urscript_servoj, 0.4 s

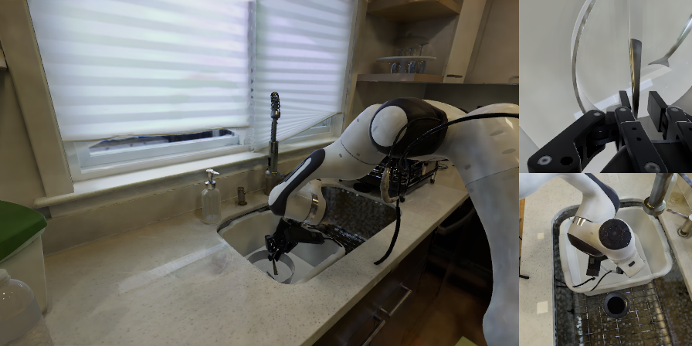R joints -19 40 14 -108 22 155 -17, 656 -30 -141, 17 29 -94, 19 93 32, 25. Camera 37 447 473, 79 -51 -34, -54 -84 2
servoj([-0.3311, 0.7003, 0.2412, -1.8843, 0.3864, 2.6972, -0.2909])
rq_move(184)

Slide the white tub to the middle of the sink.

servoj([-0.3296, 0.6997, 0.2389, -1.8784, 0.3866, 2.6884, -0.2916])
rq_move(183)
